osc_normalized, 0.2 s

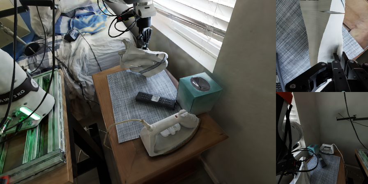R 545 132 137, -8 -6 -100, 79 61 -10, 9. Camera 278 -496 545, 19 65 -73, 90 -41 -13

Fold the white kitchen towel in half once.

[0.003, 0.001, -0.001, 0.000, 0.000, 0.000, 1.00]
